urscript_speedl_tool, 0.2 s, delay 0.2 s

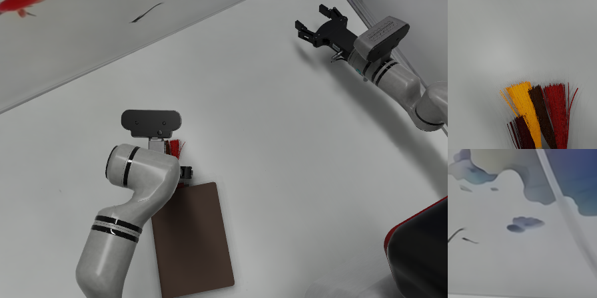R 196 712 505, -56 27 78, 81 -1 59, 64. L -109 792 178, 1 98 21, 100 0 -3, 4. Camera 806, 0 96 28, 100 0 0

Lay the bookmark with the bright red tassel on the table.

speedl(in_tool([0.000, 0.000, 0.000, 0.00, 0.00, 0.00]), a=5) # right
rq_move(0) # right
speedl(in_tool([0.003, 0.007, -0.013, -0.07, 0.43, 0.01]), a=5) # left
rq_move(255) # left
